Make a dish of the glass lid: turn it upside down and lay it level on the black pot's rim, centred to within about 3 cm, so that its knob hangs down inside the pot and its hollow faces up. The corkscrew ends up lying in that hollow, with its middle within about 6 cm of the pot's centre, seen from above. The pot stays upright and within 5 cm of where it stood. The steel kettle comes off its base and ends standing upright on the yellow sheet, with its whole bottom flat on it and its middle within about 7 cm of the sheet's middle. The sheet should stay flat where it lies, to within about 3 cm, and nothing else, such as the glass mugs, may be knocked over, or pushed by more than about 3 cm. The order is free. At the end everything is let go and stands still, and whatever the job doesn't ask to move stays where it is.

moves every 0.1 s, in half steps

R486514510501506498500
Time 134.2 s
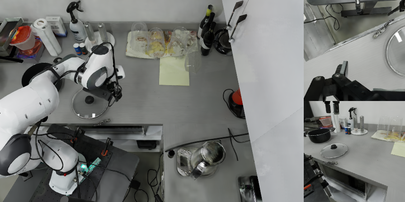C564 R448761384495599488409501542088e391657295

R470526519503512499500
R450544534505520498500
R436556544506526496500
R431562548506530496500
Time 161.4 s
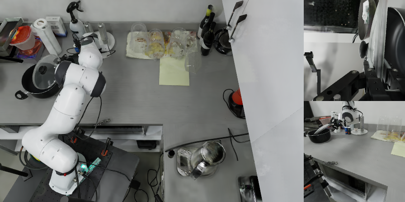C564 R351794462404521480520598508016e425707380

R505420460505502436484
R508424458505504436490
R512424458504504438490
R515422461506506439490
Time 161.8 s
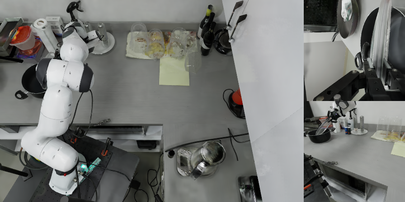C564 R350785461414548481546588513016e416688372

R517422462508506439490
R519420462507506441490
R517416462511504443490
R517412463512500445490
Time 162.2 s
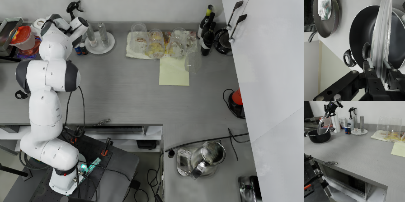C564 R351775460431570485568571519016e407676363

R517404463519492451490
R518398466522484459490
R520394471525478464490
R520394471526476467490
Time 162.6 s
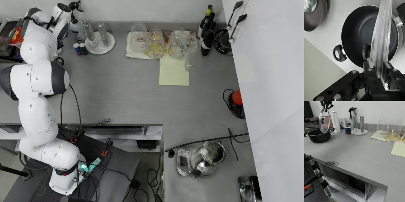C564 R351762460448584489578553534016e401668354

R519420470540442482490
R516446472554408495490
R515470474559386506490
R515486474545408505490
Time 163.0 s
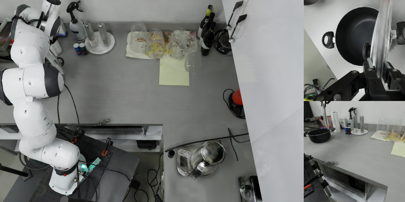C564 R351755459454589492561538570016e399665350

R515490474548400508490
R513488473554388510490
R511486474560376510490
R510486476546404507490
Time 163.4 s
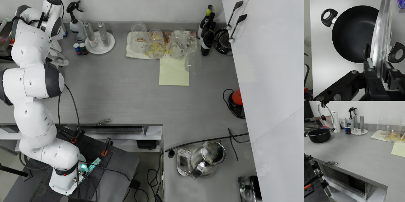C564 R352755459454589491506513599016e399665349

R510486476550398509490
R510488476556386511490
R510488476562376511490
R512490479548404508490
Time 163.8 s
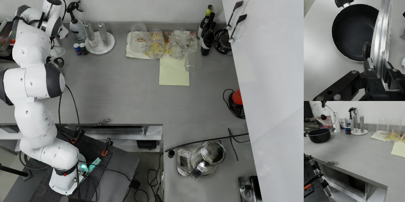C564 R352755458454588490453485587016e400665349

R511490480550398509490
R511490480558386509490
R508490482562376511490
R508490484548404508490
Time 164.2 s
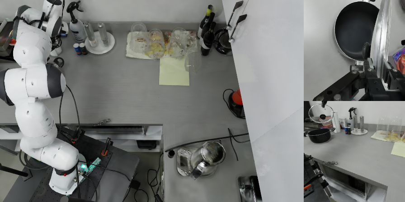C564 R352755457455589490420465549016e401665349

R510492484552400509490
R509492486557388511490
R507522486544414519490
R506552487527448526490
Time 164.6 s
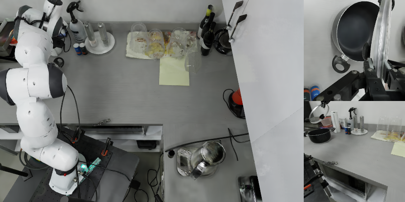C564 R353756457454588489413452490016e402666350

R504564489511476529490
R501578492504492533490
R498580493498498535490
R494568494497500533490
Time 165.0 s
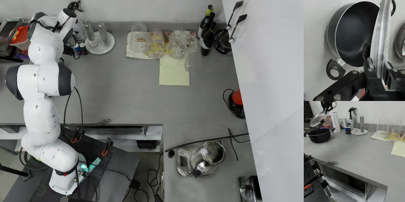C564 R354767456443581486420442484016e406669355

R494568494497502535490e531532538
R491568495496502537490e534540541
R493558496497502533490
R495564496497502535490
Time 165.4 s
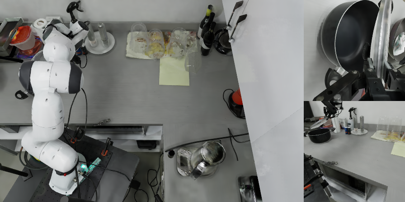C564 R353781455431570483431429486016e412676362

R494566498496502537490
R495556502497502535490
R494558504496504537490
R493554508495504539490
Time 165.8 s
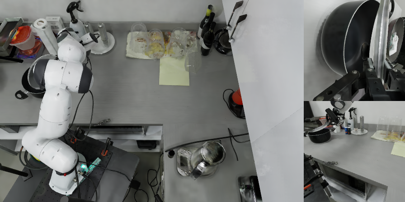C564 R353795454420558481444418488016e419687370

R493548508496502537490
R494524506497502528490
R494512506496500524490
R492498504497500520490
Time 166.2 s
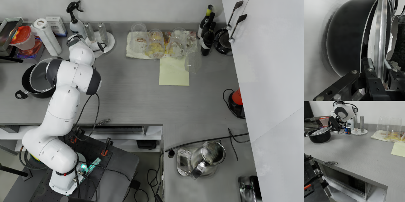C564 R352805455414548481453412491016e424697376

R495496502498500518490
R496498501499500515490
R496498499498500512490
R499500497499500510490
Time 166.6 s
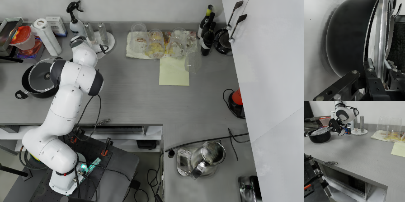C564 R352807455412544481457410491016e425701378

R499502497499500508490
R499506496
R500506494
R500506494
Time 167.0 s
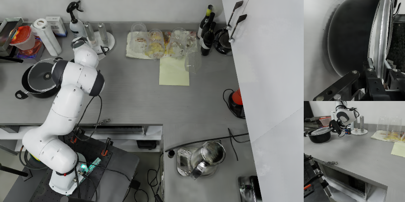C564 R352809456411542481458409492016e426703379

R501502492
R503498492
R503496491
R503494491
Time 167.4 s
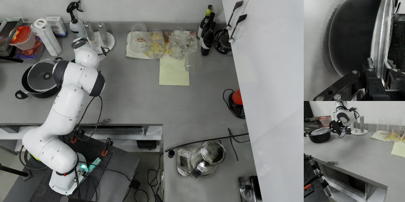C564 R351810456411542481459409492016e426705379

R503494491
R503492491
R503494491
R503492491
R503494491
R501494490
R501494492
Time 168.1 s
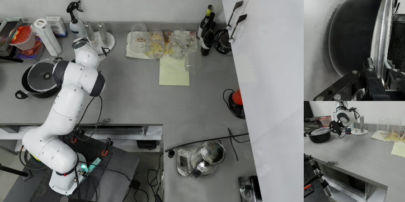C564 R352810456411541481460409491016e426705379

R501494492
R501494492
R500494494
R500494494
R499494496
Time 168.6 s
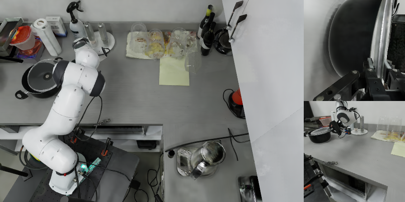C564 R352810455411541481460409491016e426704379

R499494496
R499494496
R499496497
R499496502
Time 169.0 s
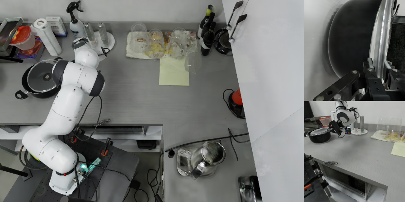C564 R352810454411541480460409491016e426704378

R499498504
R499498504
R499498504
R499498504
R499498504
R499498504
R499498504
R499498504
R499498504500500500528
R499498504500500500528
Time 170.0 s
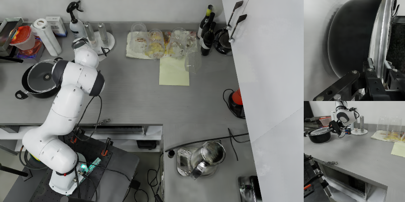C564 R352809454411541480460409491021e426703378

R499498504500500500528
R502506505499502497519
R503510503499502497510
R502512501
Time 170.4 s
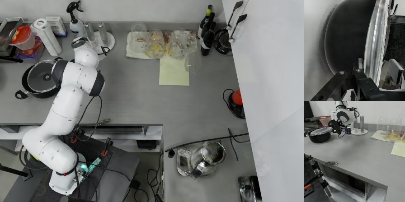C564 R352808455411541481461409491044e426703378

R502514501
R502514501
R500514500
R500512500
R500512500
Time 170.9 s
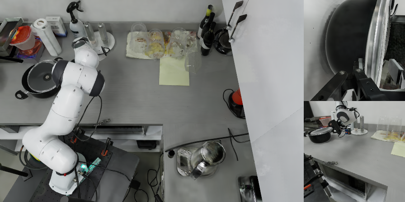C564 R352808455411541481460409492044e426703378

R499510502
R499508502
R525502508
R550498513
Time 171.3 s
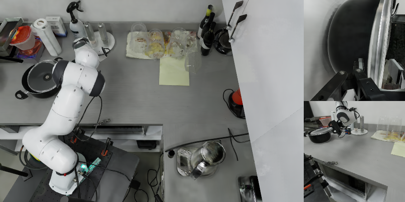C564 R353810455411541481460409492044e426704378

R566502516
R575504517
R550516509
R524528504499494504500
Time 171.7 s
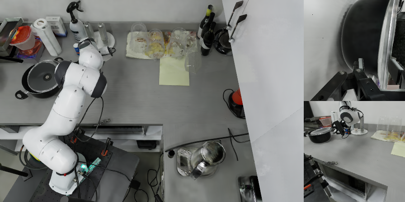C564 R362812457412544483457410492044e428705378

R492528497500494506500
R471524492500492506500
R462516493501492504500
R457512496503494503500
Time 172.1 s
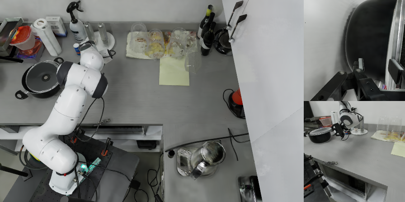C564 R360816456411542482458409494044e428708379

R454510499506494502500
R453510501506496502500
R464504500505498504500
R477500500505498504500
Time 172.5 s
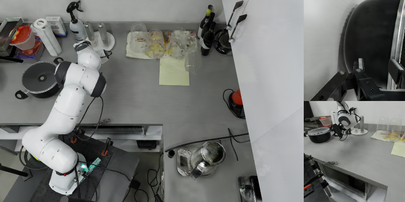C564 R355818455412543480458410493044e426709381

R510482508499508496500
R538464513496518488500
R561448506491528478500
R580436494486534472500
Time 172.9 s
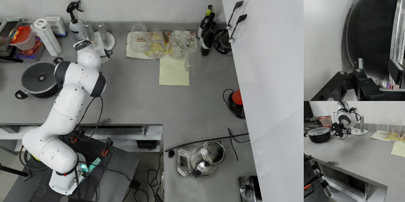C564 R359816458413547487453412500044e426705379

R584444459484534467500
R579454430484534467500
R570468408482534466500
R565476397482536466500
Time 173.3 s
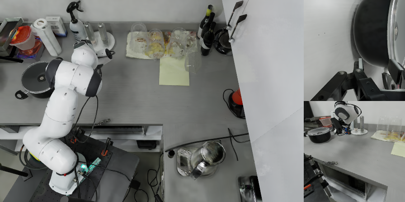C564 R370812453419559498442420516044e425690370

R564480393483536464500
R564478393483536464500
R566476394483534464500
R565474396482534466500
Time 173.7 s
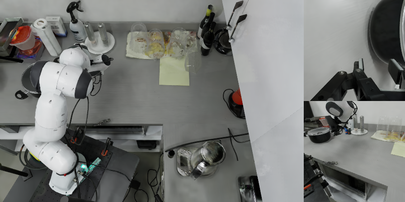C564 R379811441430571505434433534044e420677360

R567474398482534466500
R566476400484536467500
R565480402484536467500
R563484401486534468500
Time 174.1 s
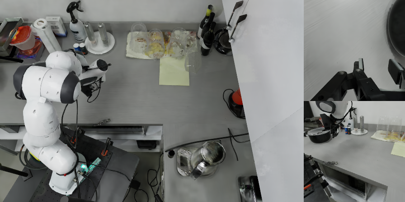C564 R389810429444582510432447551044e413667349

R561486402485532470500
R558490404485532470500
R558494406485532470500
R557496407485530470500
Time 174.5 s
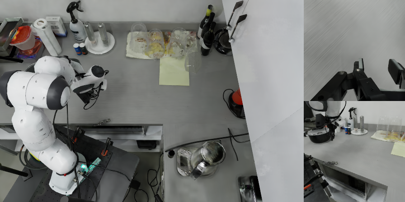C564 R399811417458590512436461567044e407662341

R559500408485528470500
R559502408484526471500
R558504410486526472500
R558506410486526472500
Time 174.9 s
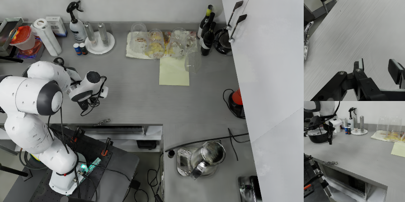C564 R408813405472596510443475578044e403659335

R558508412486526472500
R558508412486526472500
R539504435490518480500
R540502440491516482500
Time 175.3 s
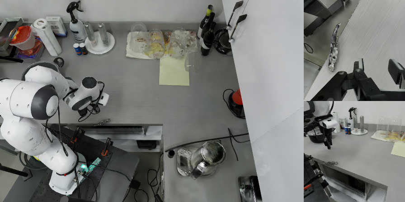C564 R416815395485599506451487586044e401658331

R538502443493516485500
R542502445493516485500
R529500457494510487500
R526500462496508488500
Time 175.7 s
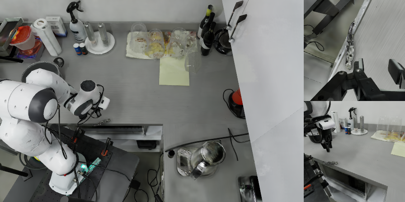C564 R421816388491600503457493590044e401658329

R522500467495508490500
R522500467495508490500
R521500469496506492500
R518498472496504492500
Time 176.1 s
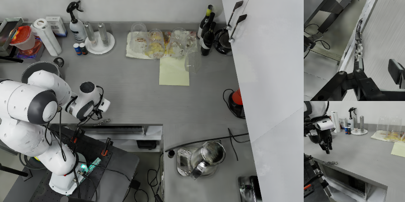C564 R423817385495600502461497592044e402658329

R515498474496504492500
R515498475496504492500
R515498475496504492500
R511498480498502493500
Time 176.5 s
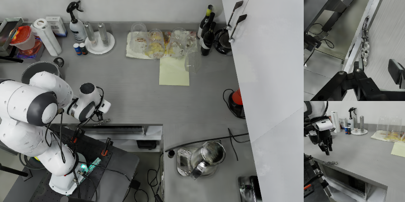C564 R425818383498600500464499593044e402657328

R507496486
R501496490
R501496492
R501494492
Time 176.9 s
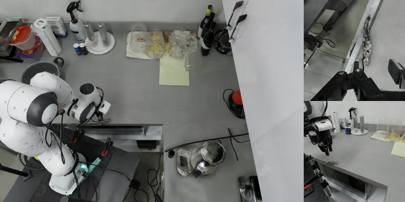C564 R426818382498600500465499594044e402657328

R501494492
R503496492
R502496494
R501498496
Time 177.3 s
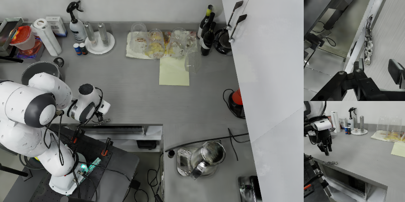C564 R426817381500600500464500593044e401657327

hold
hold
hold
hold
R496532501
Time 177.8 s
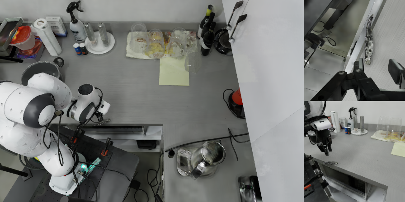C564 R426817381501600500463500593044e402657327

R492560499
R490572499
R485586499500504506500e610550599
R486590504499504508500e596558615
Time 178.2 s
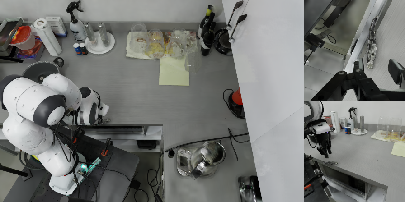C564 R425821380503600501462500593044e409659330

R491586508497504508500
R498576512496502505500
R506566513
R509556511
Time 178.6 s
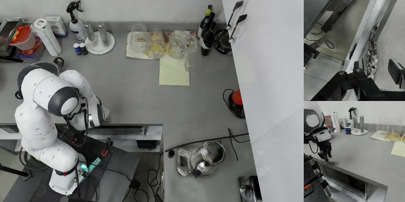C564 R423830379499600501464499593044e416665342

R511548510
R514542509
R514540507
R514538507
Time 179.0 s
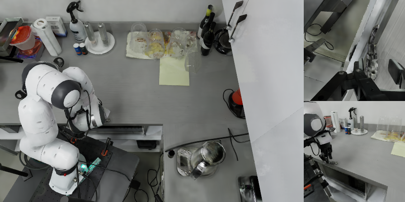C564 R422835380499600501464499593044e416669350

R515534505
R515528505
R517522506
R517518506
